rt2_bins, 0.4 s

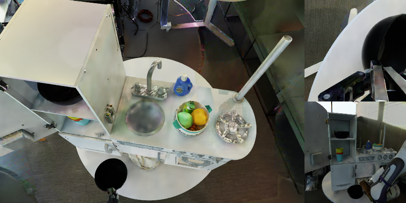R 510 176 155, 52 17 -84, 80 25 54, 3. Camera 479 -10 1210, 45 0 -89, 0 -100 0

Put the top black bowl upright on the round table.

0 133 126 103 127 130 130 255
